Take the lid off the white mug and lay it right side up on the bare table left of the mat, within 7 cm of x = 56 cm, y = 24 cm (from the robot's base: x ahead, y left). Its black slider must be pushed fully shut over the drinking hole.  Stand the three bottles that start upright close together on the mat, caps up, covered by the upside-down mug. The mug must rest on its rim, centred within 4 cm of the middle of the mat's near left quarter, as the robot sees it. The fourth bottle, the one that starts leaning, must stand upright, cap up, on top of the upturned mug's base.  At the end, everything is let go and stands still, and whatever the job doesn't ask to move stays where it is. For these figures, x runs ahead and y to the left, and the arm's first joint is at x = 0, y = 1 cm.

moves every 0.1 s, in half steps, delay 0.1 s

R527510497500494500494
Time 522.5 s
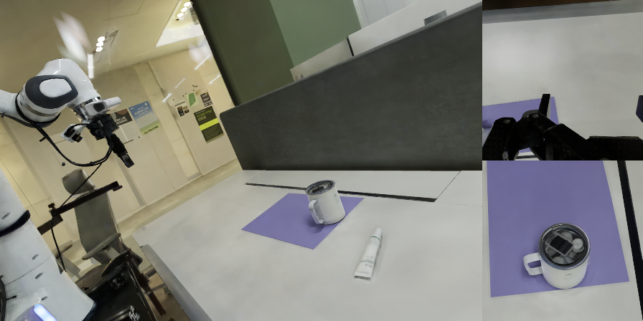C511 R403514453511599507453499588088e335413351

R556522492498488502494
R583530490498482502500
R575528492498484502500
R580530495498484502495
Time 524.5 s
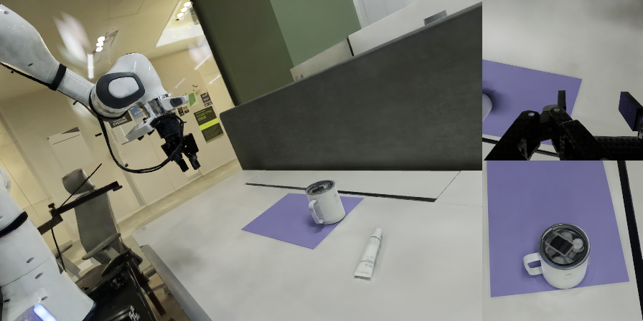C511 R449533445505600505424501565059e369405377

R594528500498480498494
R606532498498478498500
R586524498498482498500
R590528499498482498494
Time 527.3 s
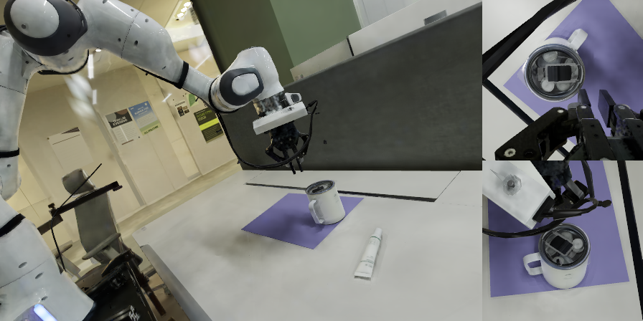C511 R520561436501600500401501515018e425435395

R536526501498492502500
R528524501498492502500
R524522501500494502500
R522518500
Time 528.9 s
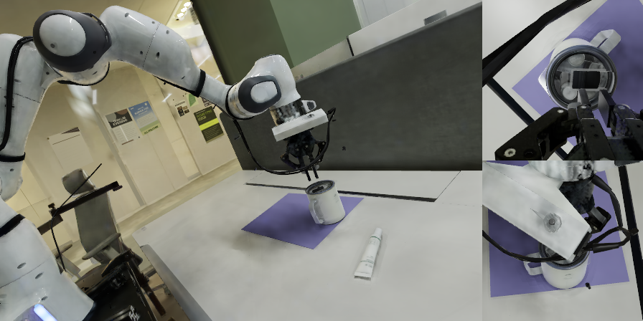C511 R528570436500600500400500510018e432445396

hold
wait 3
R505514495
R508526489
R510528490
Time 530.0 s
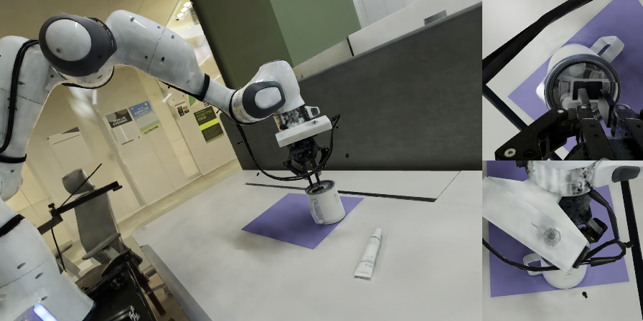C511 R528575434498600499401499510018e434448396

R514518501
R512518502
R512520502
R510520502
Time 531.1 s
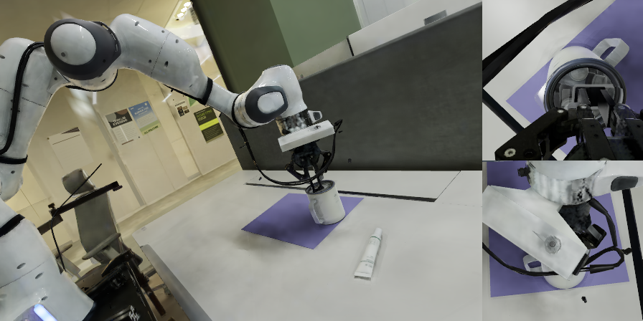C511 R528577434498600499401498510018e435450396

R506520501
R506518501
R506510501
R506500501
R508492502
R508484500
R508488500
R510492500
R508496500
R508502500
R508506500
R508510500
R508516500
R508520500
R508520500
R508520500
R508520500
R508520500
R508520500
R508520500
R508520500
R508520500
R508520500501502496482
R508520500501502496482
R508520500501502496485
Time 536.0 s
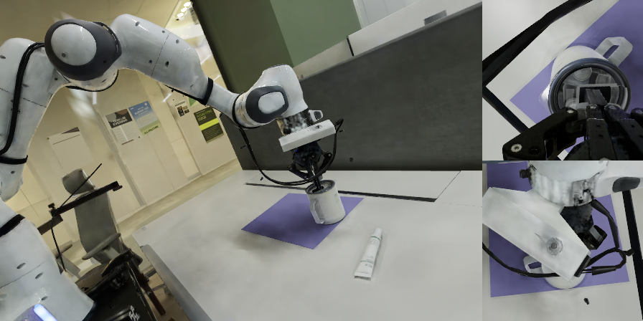C511 R529577434499600499401500510004e435450396

R477414512
R458414527500498500496
R431440542500496502496
R409464548498496502496
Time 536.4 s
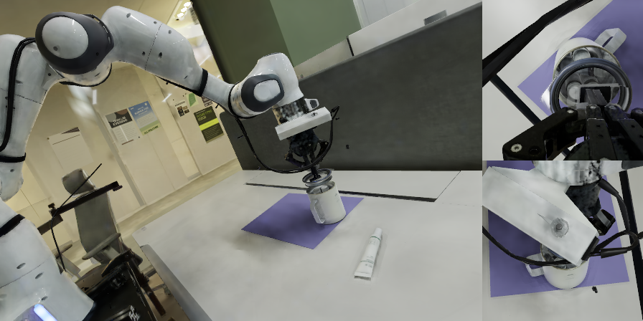C511 R529568437501600501400501509004e432446396

R398480552496496501496
R418486533
R424486534498500498496
R424486534499500496496
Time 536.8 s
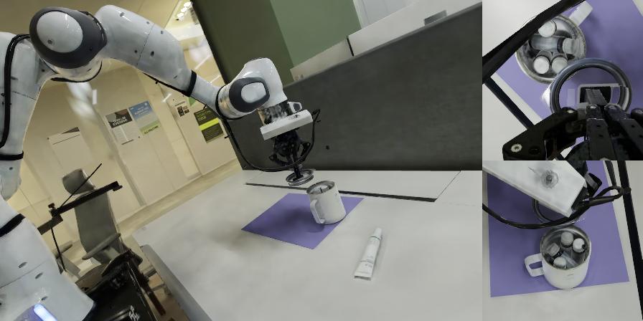C511 R519568446499600500400499505004e428441398

R417488541499498496496
R431486532
R428488535
R426492537501500496496
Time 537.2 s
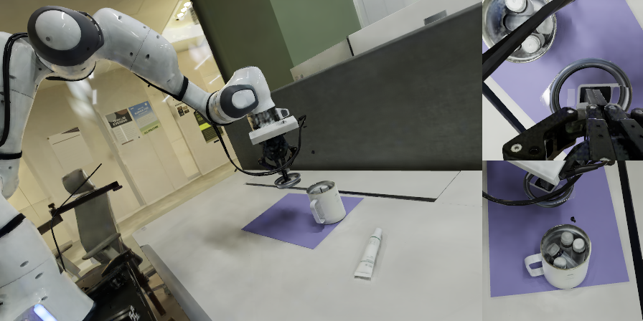C511 R510569453499600499400499502004e425439401

R419496541501498496496
R430494534
R428498535
R428500537499500496496
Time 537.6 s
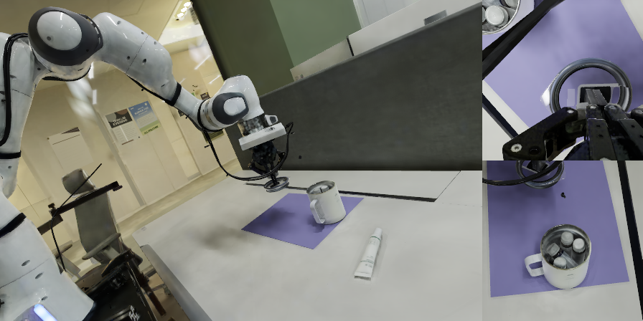C511 R501571460498600500400498499004e423437403

R428502537
R423508540499498496496
R423512542
R423514542501498494496
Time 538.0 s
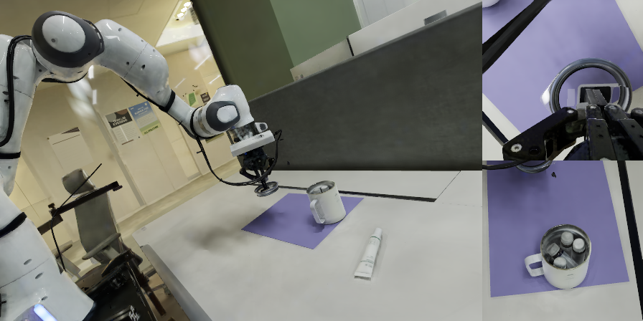C511 R491574468498600499400498497004e420437407

R424518545
R424522545501498496496
R426526547
R447520531
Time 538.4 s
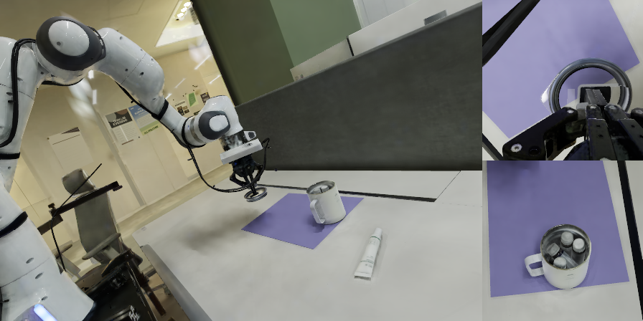C511 R480578476499600499400498494004e418438411

R449522533501500496496
R446526537
R439530543501500496496
R451522533
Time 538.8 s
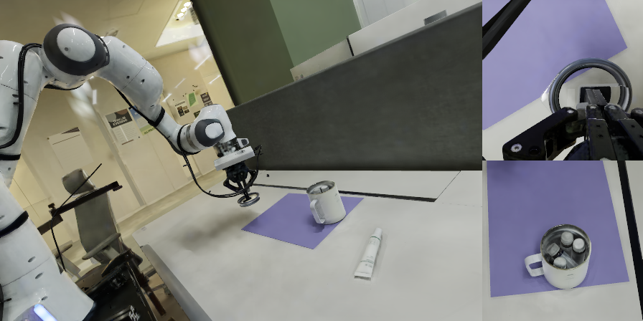C511 R472583482498600499400498491004e416439415

R448524537501500496496
R448524539501500494496
R442528546503498494496
R456522536
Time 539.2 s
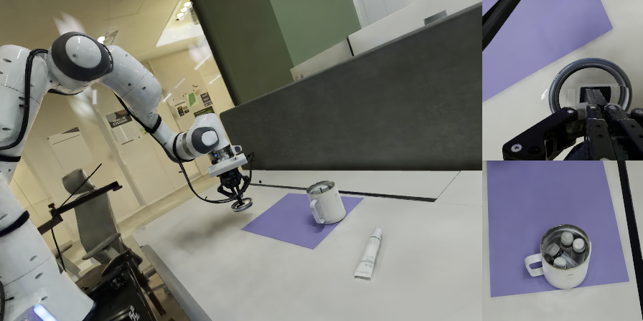C511 R463587488499600499401499489004e414442419

R461528531
R471528525
R482524521
R491524517
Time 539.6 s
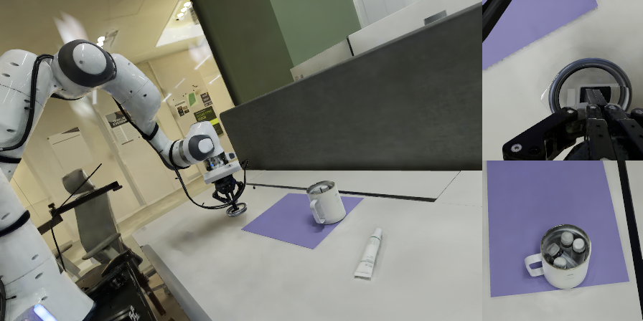C511 R457591492499600499401499487004e413444422

R497526514501502496496
R502526511
R504526509
R507524507501504496496
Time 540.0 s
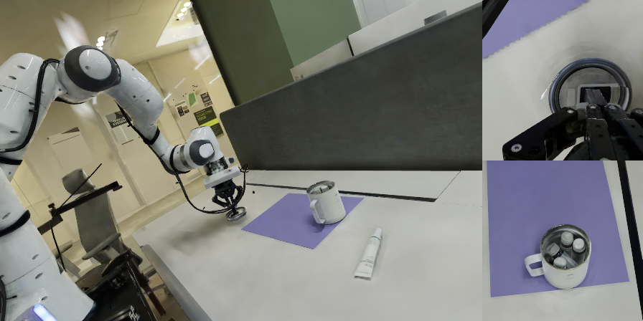C511 R454596494498600499401498486004e413447425

R507514505501504494496
R509512506501504494496
R509512506501504494496
R509512506501504494496
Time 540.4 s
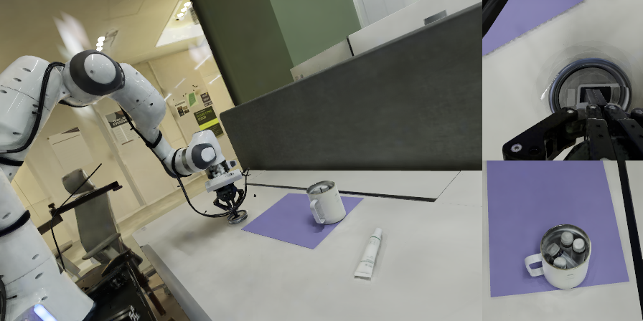C511 R454599494498600499401498486004e414450425

R509514504501504494496
R507510503501504494496
R507508503501504494496
R507506503501504494496
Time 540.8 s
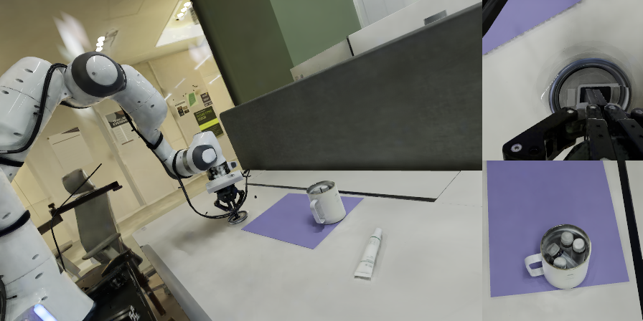C511 R454600495498600499401498486003e414451426

R508506502501504494496
R508506502501504494496
R506506501
R504506499
R504506499
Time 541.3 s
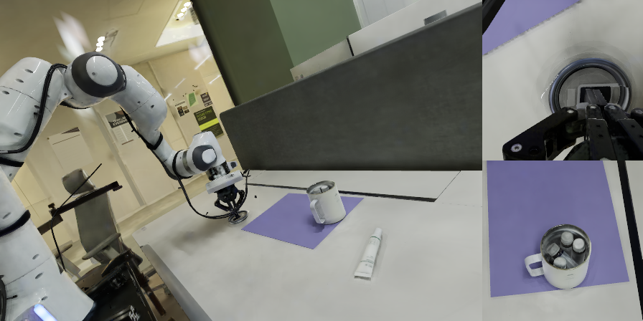C511 R455600495499600500401499487003e414451426

R504506499
R502506498
R496504497
R493506497
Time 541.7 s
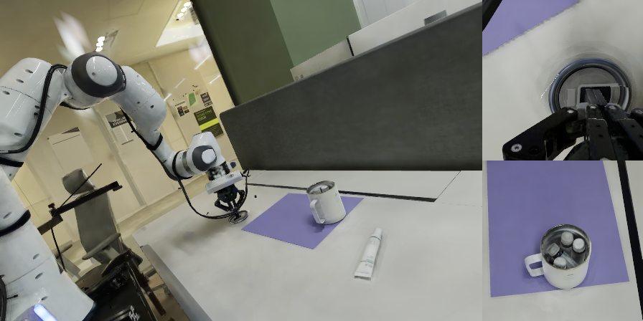C511 R455601495500600500401500488003e413451427

R485508495
R477510494
R471510492
R463514491
R459510490
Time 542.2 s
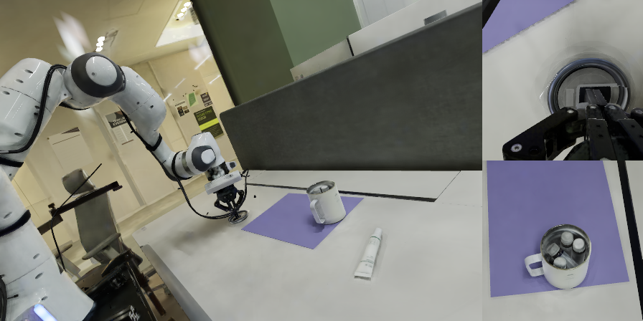C511 R454601496501600500401501488003e413451427

R458512488
R458510488500502502514
R458508486500502502505
R464508487
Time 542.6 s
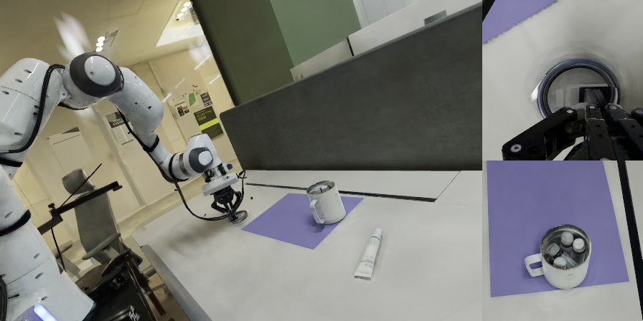C511 R451601496501600500401501488009e412450428

R466508485500500502495
R463508483
R461508480
R459508480
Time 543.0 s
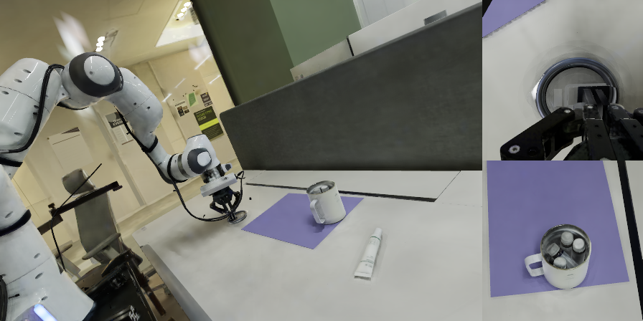C511 R450601496502600501401502488008e411450428

R459508480
R461508480
R463506479
R465508479
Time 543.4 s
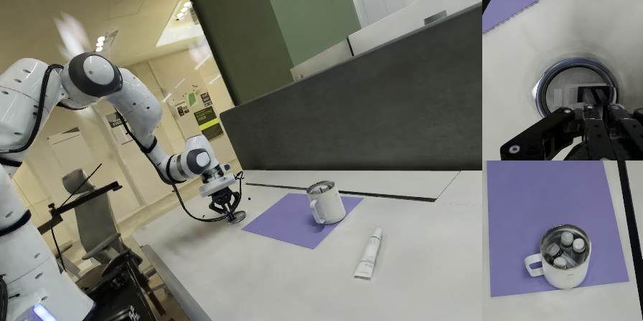C511 R449601496502600501401502488008e411450428

R500500500500500500500
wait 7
R500464498
R499428496
R521418477
R541416455
R550426432495500503500
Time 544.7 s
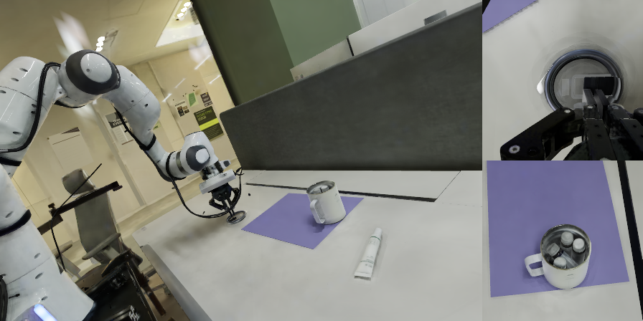C511 R452597498504600503401504488008e411448427

R557438417495498505500
R555446413495498507500
R553450416495496507500
R529458436495496507500
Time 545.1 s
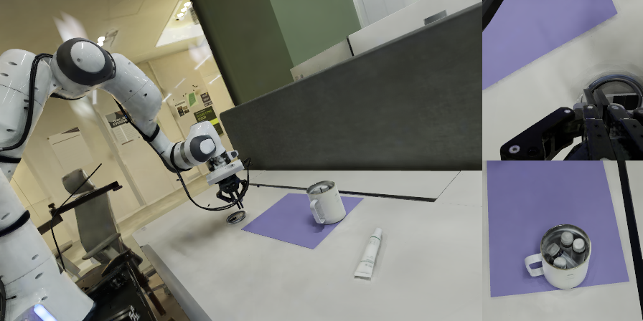C511 R464591489505600502401505490008e414444421

R526456440497496507500
R528456440496496509500
R539452432496496509500
R529456444497496507500
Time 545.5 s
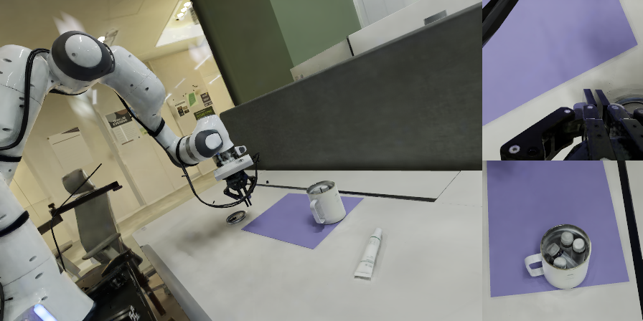C511 R472588482504600501401504490008e417442417

R533454443498496508500
R537454446498496508500
R544452441498496510500
R531456453498496510500
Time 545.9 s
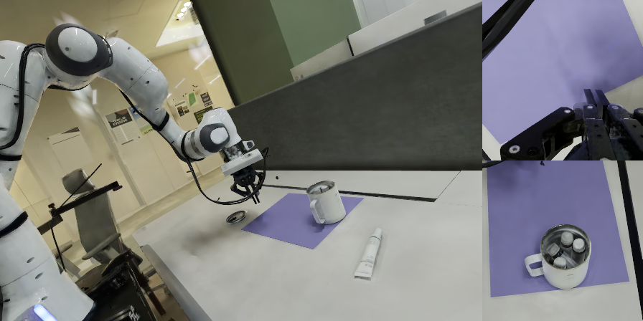C511 R481586474504600500401504490008e420441412

R536456452498496508500
R538456452500496508500
R547454448500498508500
R533458457500498508500
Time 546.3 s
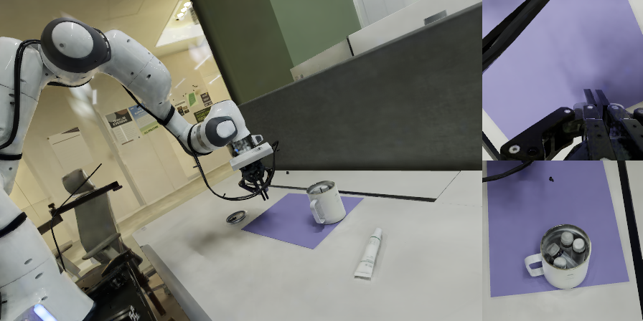C511 R490583467504600500401504489008e422440408

R537458456500498510500
R537456454500496510500
R546454452502496511500
R533460464502498509500
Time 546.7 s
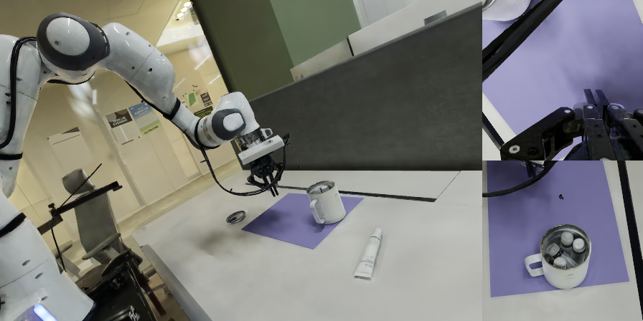C511 R499580459504600498401504489008e424440404

R536462462502498509500
R538464460502498511500
R547462454502498511500
R537468466504498509500
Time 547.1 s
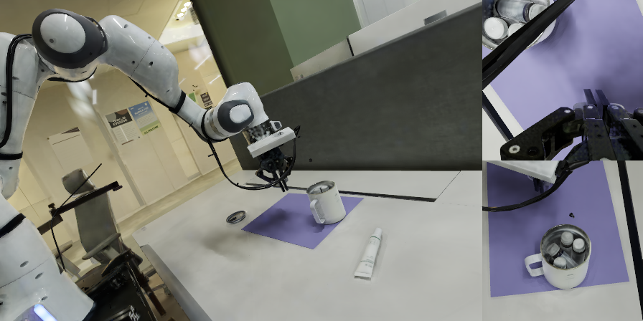C511 R508576452504600498401504489008e426440401

R542472463504498509500
R546478462504498509500
R555478458504496511500
R541482469504496511500
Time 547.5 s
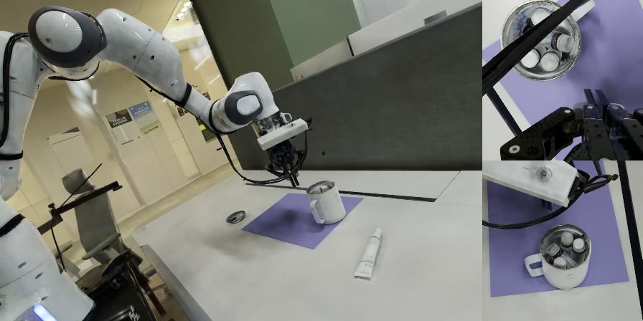C511 R516573445505600498401504490008e429441397

R545486468504498509500
R547490468506498509500
R549492467506498509500
R543492469506498509500
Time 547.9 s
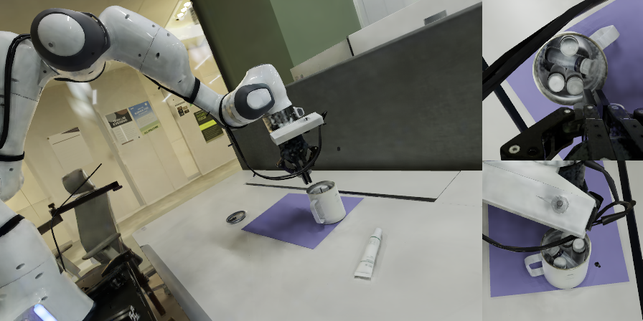C511 R525572438504600497401504490008e432444394

R531504477504498509500
R518514489504496509500
R511518498504496509500
R506516499504496509500
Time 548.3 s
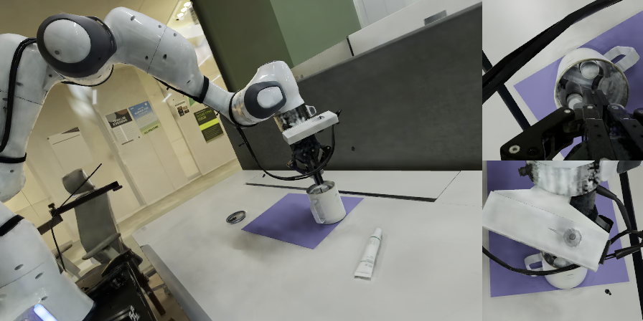C511 R531575433504600497401503490008e435448393

R504508499505498507500
R499504496505498507500
R495500495505498507500
R491500496505496507500
